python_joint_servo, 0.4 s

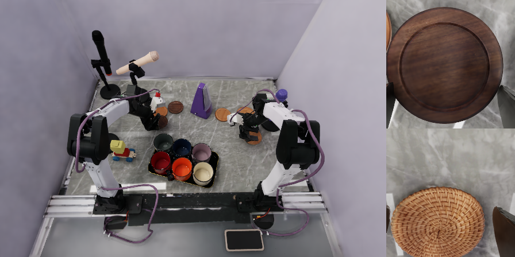R joints -1 104 70 -53 -21 -91, 338 -289 48, 7 34 -94, 100 0 8, 88. L joints -9 109 76 -37 36 48, 393 173 66, 20 -63 -75, -91 -41 10, 86. Camera -124 7 858, 51 -3 -86, -2 -100 2
right.servo_j([-0.025, 1.808, 1.214, -0.929, -0.360, -1.592])
right.gripper.move(0.088)
left.servo_j([-0.154, 1.910, 1.330, -0.637, 0.633, 0.843])
left.gripper.move(0.086)

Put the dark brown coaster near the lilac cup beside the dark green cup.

right.gripper.move(0.089)
left.servo_j([-0.109, 1.862, 1.228, -0.717, 0.747, 1.202])
left.gripper.move(0.070)
